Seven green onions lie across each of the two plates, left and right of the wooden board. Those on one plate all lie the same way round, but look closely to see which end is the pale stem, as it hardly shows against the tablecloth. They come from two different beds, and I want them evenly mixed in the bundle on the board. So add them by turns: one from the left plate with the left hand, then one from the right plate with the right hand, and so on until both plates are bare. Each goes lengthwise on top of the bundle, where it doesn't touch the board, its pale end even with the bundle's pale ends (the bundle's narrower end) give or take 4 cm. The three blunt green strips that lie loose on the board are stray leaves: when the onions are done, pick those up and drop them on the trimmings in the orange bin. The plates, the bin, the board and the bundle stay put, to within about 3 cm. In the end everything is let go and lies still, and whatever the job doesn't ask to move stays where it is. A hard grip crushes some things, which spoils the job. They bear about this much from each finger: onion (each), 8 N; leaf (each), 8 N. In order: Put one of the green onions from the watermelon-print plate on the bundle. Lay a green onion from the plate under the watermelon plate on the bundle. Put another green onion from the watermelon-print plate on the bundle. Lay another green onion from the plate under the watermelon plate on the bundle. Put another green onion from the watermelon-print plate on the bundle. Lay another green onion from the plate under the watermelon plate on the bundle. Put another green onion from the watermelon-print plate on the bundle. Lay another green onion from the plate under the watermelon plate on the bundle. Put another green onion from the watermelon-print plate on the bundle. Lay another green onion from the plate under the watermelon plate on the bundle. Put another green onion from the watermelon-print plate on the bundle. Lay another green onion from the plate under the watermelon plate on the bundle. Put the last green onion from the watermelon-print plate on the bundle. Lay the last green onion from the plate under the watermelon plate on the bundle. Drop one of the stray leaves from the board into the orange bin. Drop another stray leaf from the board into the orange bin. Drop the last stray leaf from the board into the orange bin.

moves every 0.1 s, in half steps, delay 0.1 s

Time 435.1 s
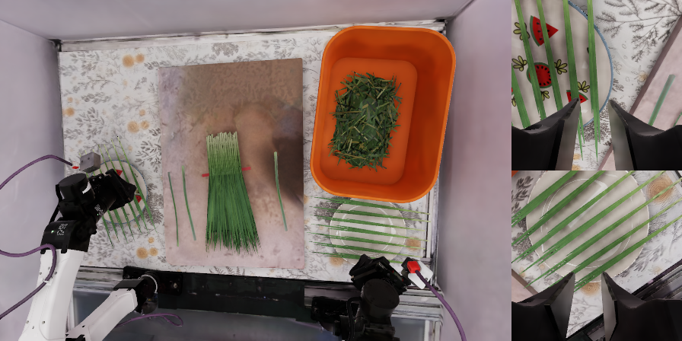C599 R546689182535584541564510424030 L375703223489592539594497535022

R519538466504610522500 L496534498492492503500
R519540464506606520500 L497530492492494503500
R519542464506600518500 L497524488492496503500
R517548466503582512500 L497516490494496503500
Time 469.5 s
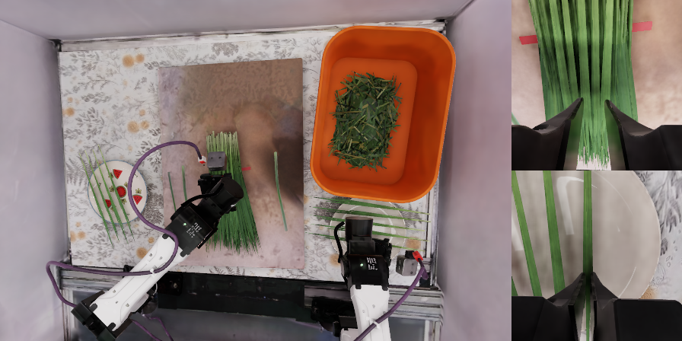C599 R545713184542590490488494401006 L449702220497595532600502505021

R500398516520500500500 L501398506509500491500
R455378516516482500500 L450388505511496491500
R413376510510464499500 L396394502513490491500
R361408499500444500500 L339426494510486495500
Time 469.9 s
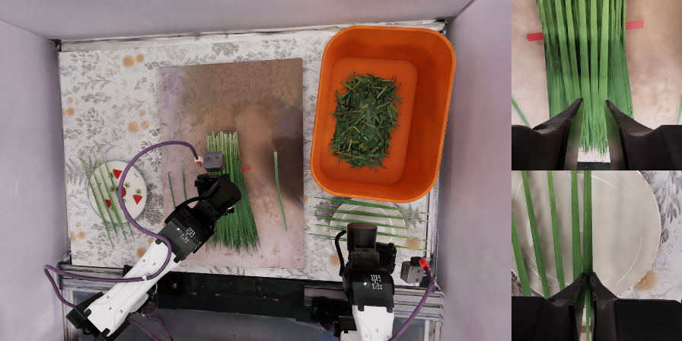C599 R540698189542591503496505400006 L447692220499594535600499506021

R342438489494436499500 L309456494508484499500
R338460490494434499500 L313482494506486501500
R337474496496434496500 L325494495506492501500
R334484506498432498500 L333494502510494501500
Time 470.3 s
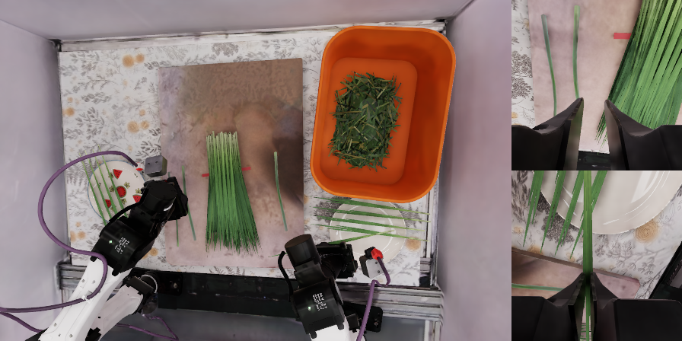C599 R513691188538591517535503406006 L415688218492594533598501521021

R331488514500428500500 L336488506512496499500
R332490532500422500500 L334486508514496499500
R332492550500414500500 L334488510514498501500
R335490576502408502500 L334496508514500503500
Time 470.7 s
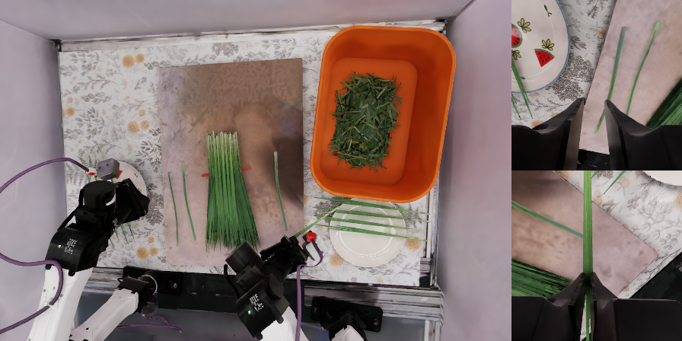C599 R487690190531591528567500426006 L387688216488594533595501532021

R338492592502400502500 L336502508514502503500
R343488606502396504500 L354526510514504503500
R344486610500390504500 L373546514515506505500
R352486609500392504500 L426566519512512503500
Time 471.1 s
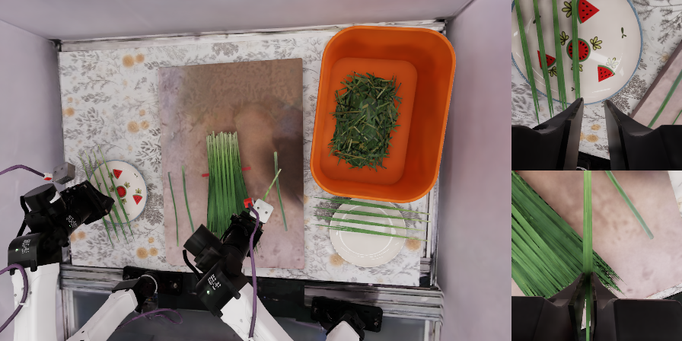C599 R463691205516591539593500462006 L361692214484593532591502540021

R361486604500394504500 L466578525512514503500
R395502580504412504500 L491570529510514501500
R427516557506430501500 L495556529508510499500
R464532524504452498500 L493534529508508499500
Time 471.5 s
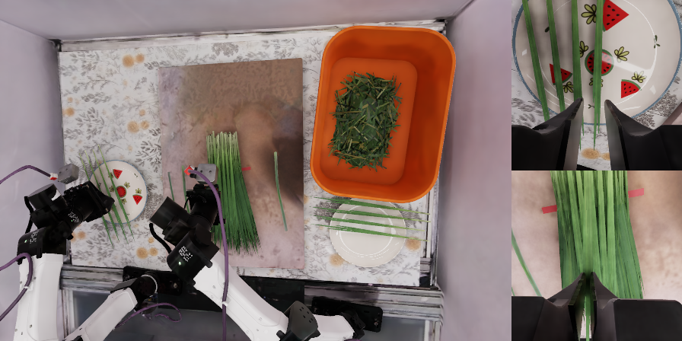C599 R445693218499591542600500504006 L358704213486594531593502537021

R474528521504470504500 L494526525506506499500
R478526518505482506500 L496516518506504499500
R483528516501490506500 L495510515506504499500
R481512516503492508500 L497504514508504499500
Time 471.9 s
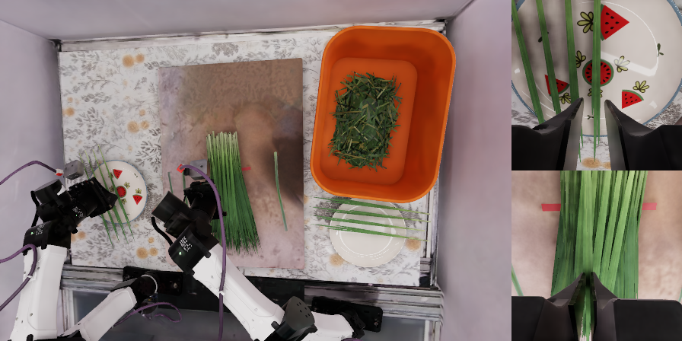C599 R445698219498591541599496514006 L357707214487594530593502536021

R484506518503494508500 L497502514508504501500
R485504513503494508500 L497502512508504499500
R487502513501496508500 L497502512508504499500
R487502513501496508500 L497502510506502499500
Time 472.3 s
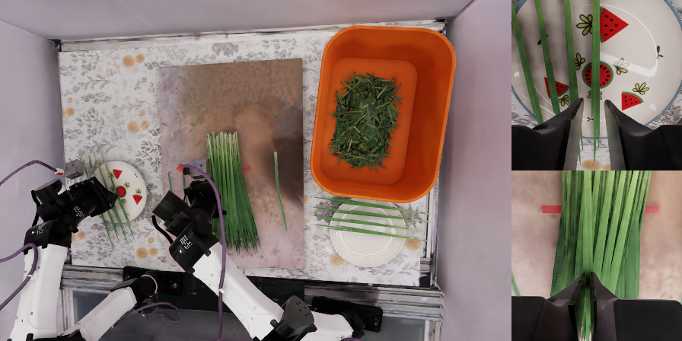C599 R444699220497591541599496514006 L358707215487594531594501535021

R487500513501496508500 L497500508
R487500511503496508500 L499498506
R489498509503496506500
R493496507
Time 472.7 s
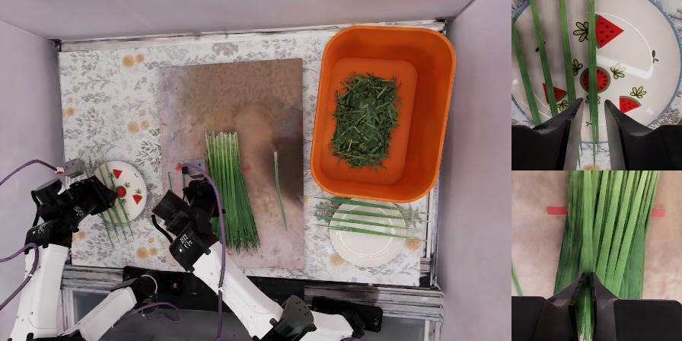C599 R442699220494591542599499517006 L358707216488593534594500534021

R498496504
R502496502
R502498502
R504498502
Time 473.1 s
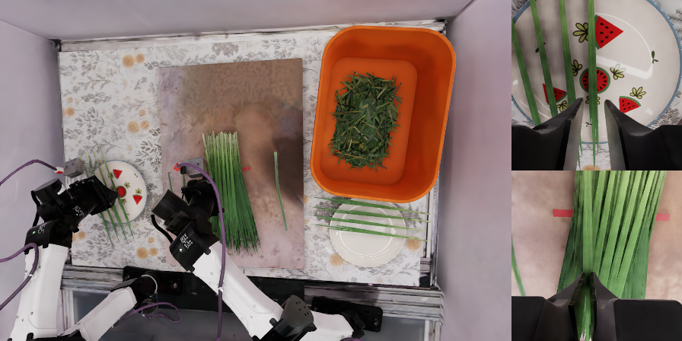C599 R442699221493591542598500517006 L358707216488593534594500534021

R504498502
R502498502
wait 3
R502512498498502498500 L503528490490500497500
R504526498495502494500 L504554482479500494500
R504526498495502494500 L504554483479500494500
R504524498495500494500 L503538486485500495500
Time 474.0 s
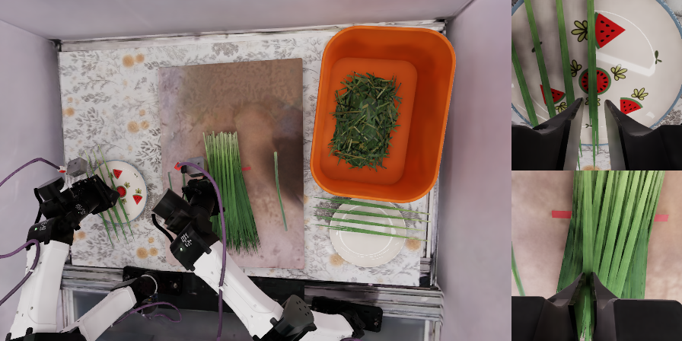C599 R442701221494591541599499517006 L358713215490596527594500534021

R502516498498500496515 L501512494496500498486
R502506498498500498515 L500498498500500500486
R502502498500502498511 L500498498500500500490
hold
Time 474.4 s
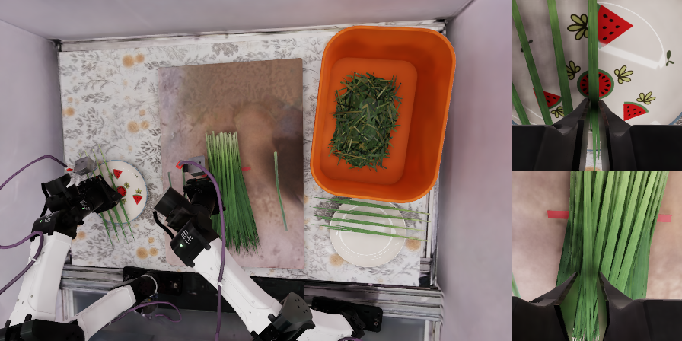C599 R442702221494591540599498517021 L358714214491596525594500534007

hold
hold
R500486500502500502500 L498482504506500503500
R500468500504500504500 L497466508511500505500
R502434500505502506500 L497432508513500505500
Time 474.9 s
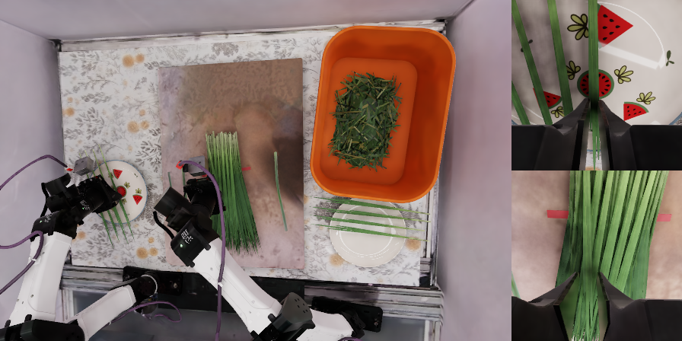C599 R442702221495591540599498517021 L358714214490596526594500534007

R504398500507504507500 L495402511513500505500
R557392488507530507500 L535378509506502503500
R614414471503556508500 L572364515504504502500
R674456451496580502500 L625390508502506498500
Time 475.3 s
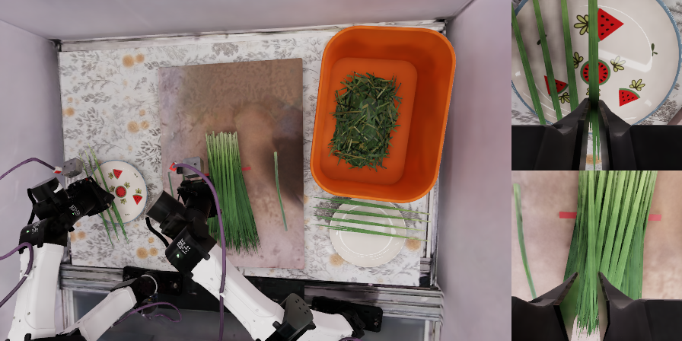C599 R446693219496591541599500510021 L360700217489594531595500533007

R691456457503594508500 L661420498498506496500
R682454468513600511500 L672454491496502496500
R672464469517600512500 L670468494496498496500
R668474468517600510500 L665474504500494498500
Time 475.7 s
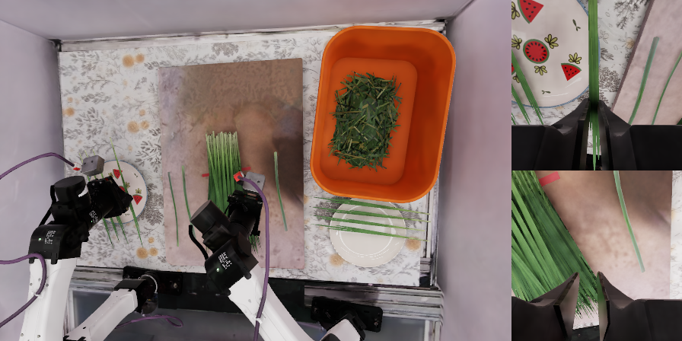C599 R477689211515592536594498466021 L388691217495595531598498521007

R669482465515600511500 L664480510502492498500
R673482465515600509500 L664490516500490500500
R679484459513600507500 L666494516500490500500
R680490452512600503500 L667490518502492500500
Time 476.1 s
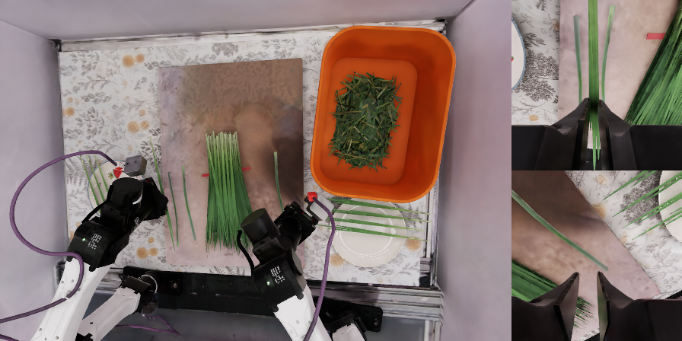C599 R503688206528591530568504426021 L416690218499595531599496516007

R682496446510598501500 L667486518504492500500
R681506442508596499500 L658486517506492499500
R679514440506594499500 L648488514506492499500
R658538447506584499500 L609508509508492503500
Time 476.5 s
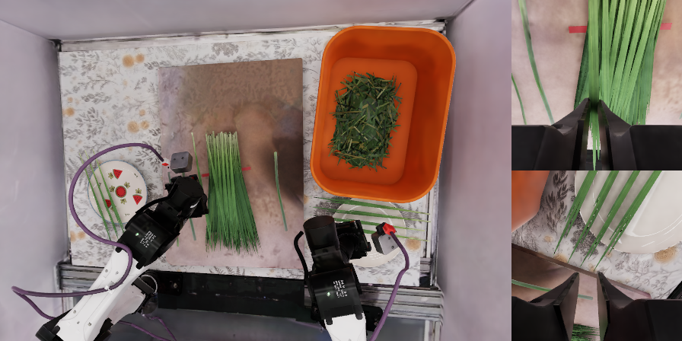C599 R532689199538591517524508403021 L443689220502595532599493513007

R636560451504572498500 L575524509511492505500
R581576468504544498500 L533536507509490509500
R539580488506524497500 L513538513509492507500
R510568503504508496500 L506536516507492507500
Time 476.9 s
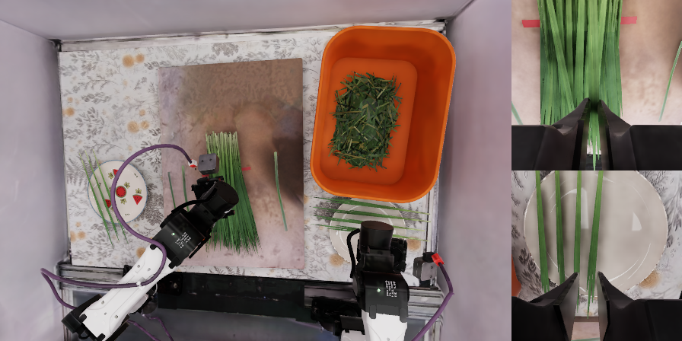C599 R549699191541591502494505400021 L452693220500594533599495515007

R503558508500504496500 L501538512503494510500
R502546504496502496500 L503530512503496508500
R502540496492502497500 L503522510505496506500
R501526492494502497500 L505510510506498503500
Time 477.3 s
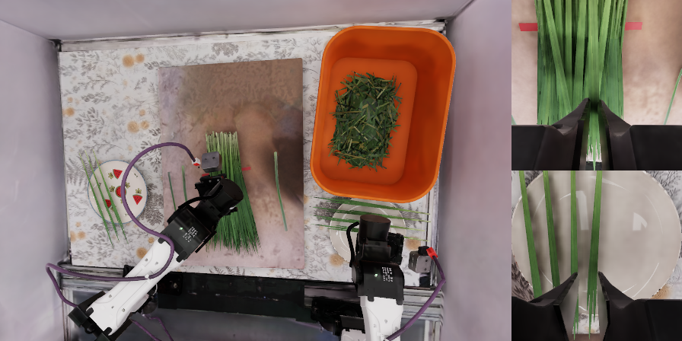C599 R549706192540591501493504400021 L452697220497595532599497516007

R501516492 L503506508506498503500
R501510490 L503504506506498503500
R501506490 L503506506505498506500
R501506488 L502506504504498504500
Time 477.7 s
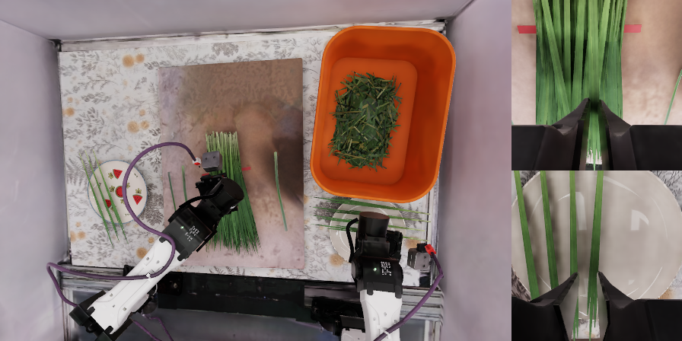C599 R549708193540591500492503400021 L452698221497594533599497516007

R501506488 L502506504
R501506490 L502504502
R501504492
R500500496
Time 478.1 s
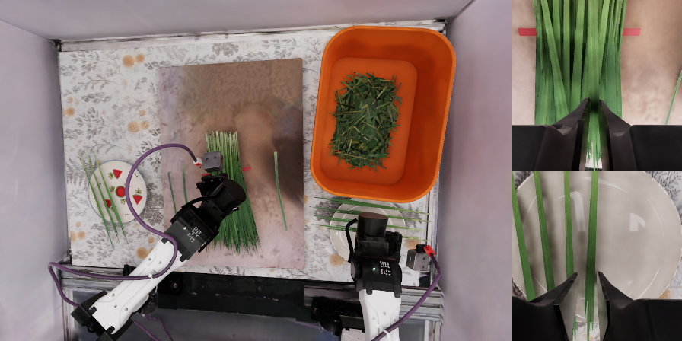C599 R549708191541591499492502400021 L452698221496594535599498517007

hold
hold
hold
hold
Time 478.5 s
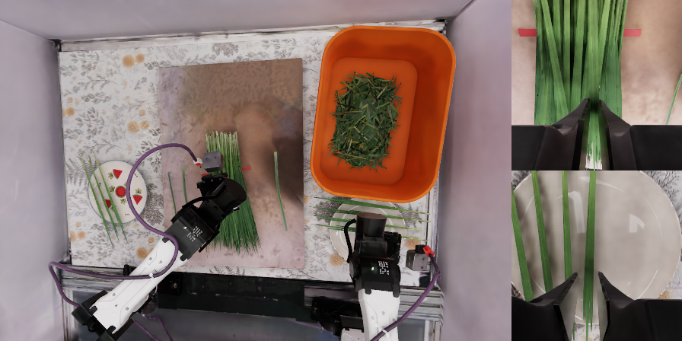C599 R549709191542591498492502400021 L452698221496594535599498517007

hold
R501520494492500501500 L500514498496500502500
R501542486480500502500 L498528496493500507500
R501540486480500502500 L498528496493500507500
R501532488484500502500 L500518498494500505500
R500512496494500501486 L500502498498500500515
R500502498500500500486 L500492500502500498515
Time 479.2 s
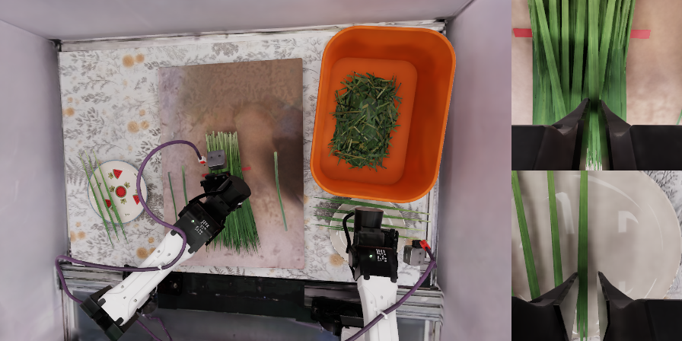C599 R549713190542590491492494401017 L452703221492595531599502517009

R500502498498500500490 L500490500502500498512
R499502494 L500490500
R500500496 L500490500
R500500496 L500490500
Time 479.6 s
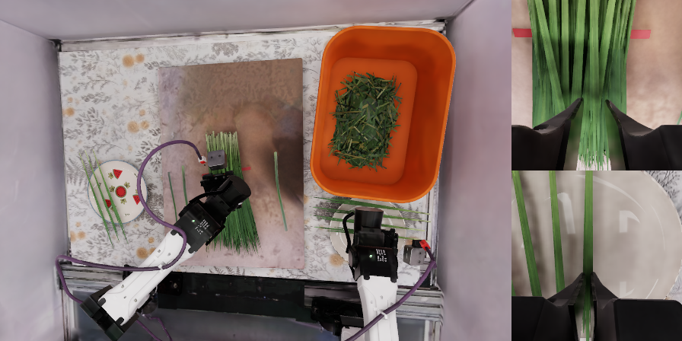C599 R549714190542590492492495401006 L452703221492595531599502517021

L500490500
R500484502506500499500 L502474500504500496500
R501468508512500501500 L502458502507500493500
R499432510516500500500 L502426502509500491500
R499398512518498500500 L502396502509500491500
R455378508514482501500 L452394499507496493500
R410376505510464501500 L401404496506494497500
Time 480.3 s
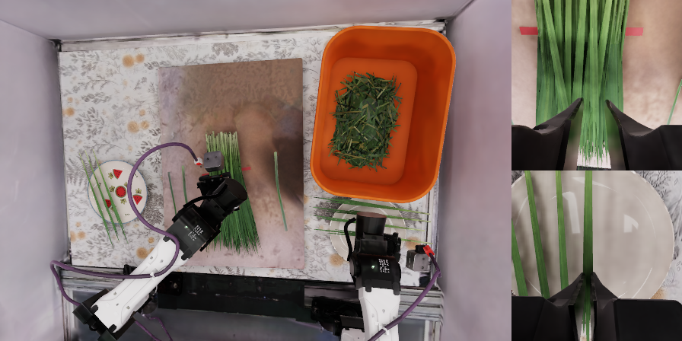C599 R549703191542591498492502400006 L452694222496594535599498517021

R358406490502444500500 L344440485502492502500
R337434478498438500500 L311470482501490506500
R333458476496436500500 L311496482499494506500
R333466480498438500500 L330504486500498504500
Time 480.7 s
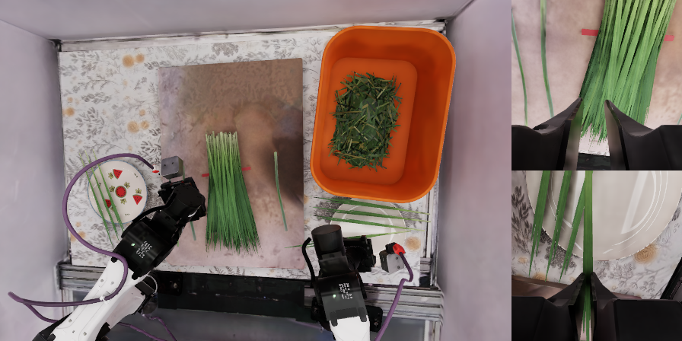C599 R523692190540591514528502404006 L425686218491593536596499526021

R330476492500436500500 L341504493502502502500
R327486497500434500500 L343500497504504502500
R327492517500428502500 L343498497506504501500
R326492533502422502500 L341498497506506501500
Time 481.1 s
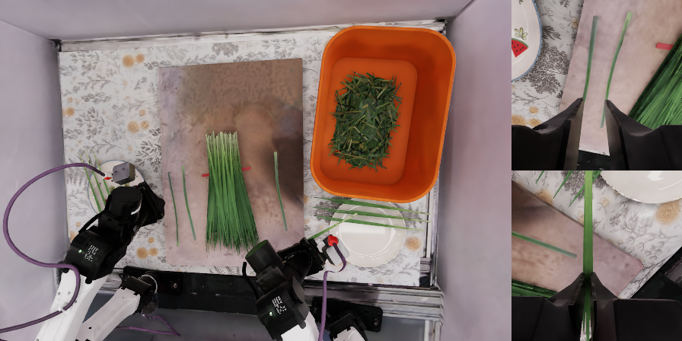C599 R496690188533591526561501421006 L398687215487593536594500533021

R334490566502412504500 L341502497504508502500
R336492590502404504500 L343504499504508502500
R344490614503398506500 L343512499504510502500
R347488623501392506500 L343518499504512502500
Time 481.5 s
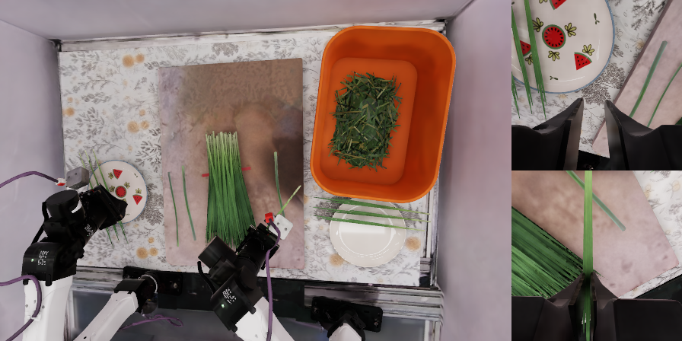C599 R473690199522591536587499451006 L371687213483592535592501540021

R357488620501392506500 L368542503506514501500
R367486621501394506500 L392564508506516501500
R399502596505410506500 L441586516504518500500
R427516577509428505500 L476590522504518498500
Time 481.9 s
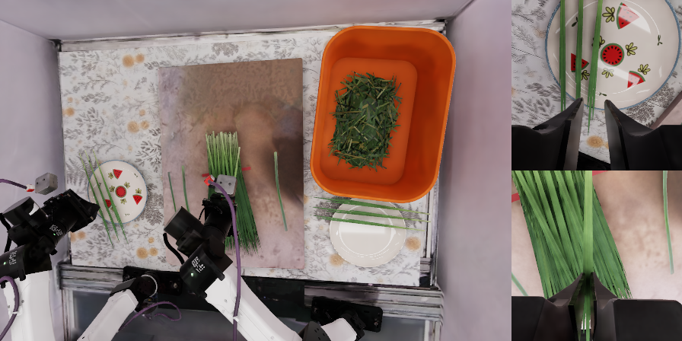C599 R451691216501591542600500496006 L352695209481592534591503542021

R466532541506452501500 L495572527504516498500
R473530529507470505500 L497556526504512496500
R478532522505482506500 L496540524502508496500
R482530520501490506500 L498536520499506494500
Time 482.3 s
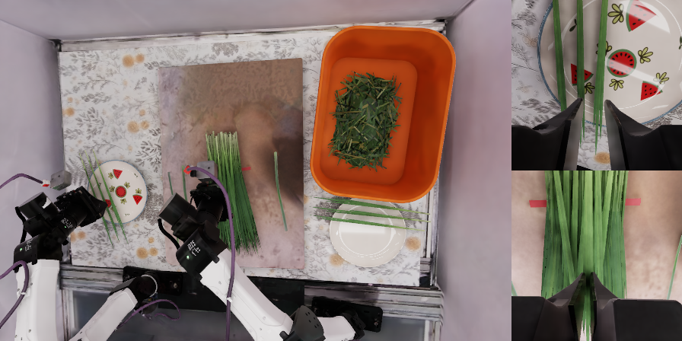C599 R449697218498591541599496513006 L351704210483593533593503538021

R480516520503492508500 L499528514499506494500
R480508518503494510500 L501520512499506494500
R482502518503494512500 L501514510501506494500
R482498518503494512500 L503512508501506494500
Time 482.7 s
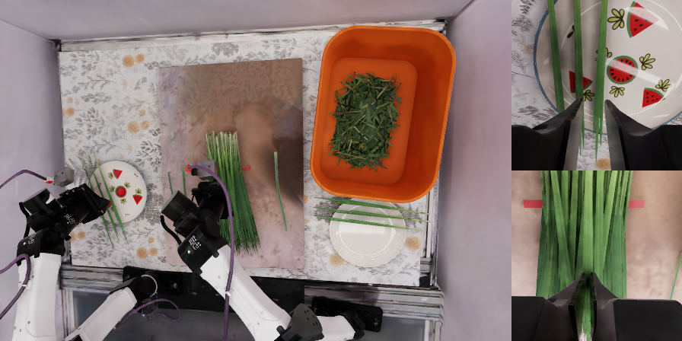C599 R449699219498591541599496514006 L351706210484593532593503537021

R483498516503494510500 L503512508502504496500
R483494516503494510500 L501512508502504496500
R485496515503496510500 L501510508
R491496513503498508500 L500508504
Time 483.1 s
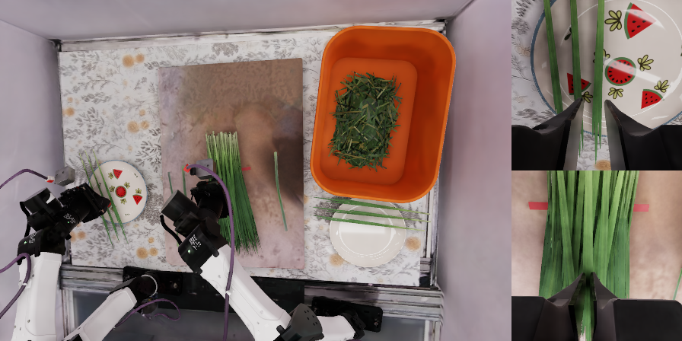C599 R447699220495591541599498517006 L351707211486593533593502536021

R495498509 L500504502
hold
hold
hold
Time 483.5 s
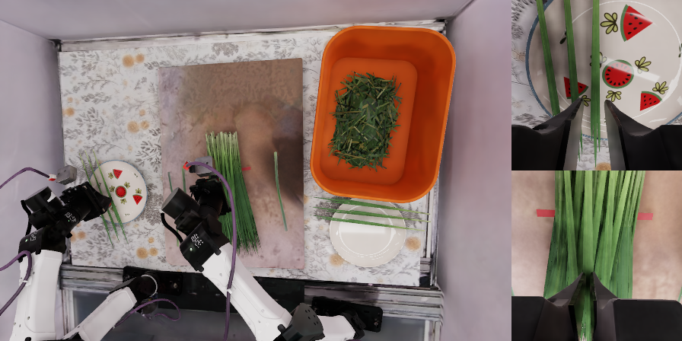C599 R447699221492590542599500517006 L352707212487593534594501535021

R502498498
R502498498
R502498498
R502498498
R502496498
R500494498
R500494498
R500494500
R502494500
R502496500
R500496500
R500496500
R502496500
R502510500498500496500 L503524494489500495500
R502524498495500494500 L507550485481500492500
R502524498495500494500 L507550485481500492500
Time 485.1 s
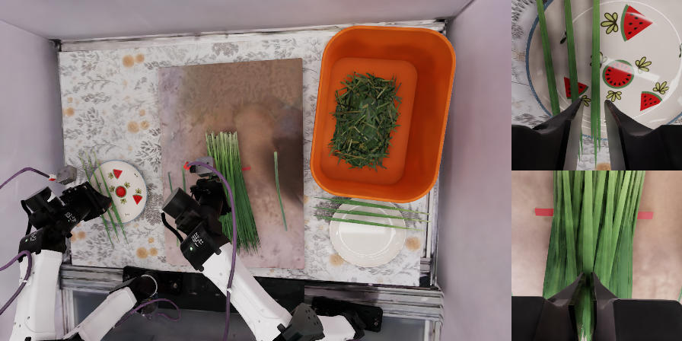C599 R447700221493591541599500517006 L352709211488594532594500535021

R500522500 L505536489485500493500
R500522502496500496515 L502512496494500497486
R500520502498500496515 L500500500498500500486
R500520502498500496512 L500500500498500500490
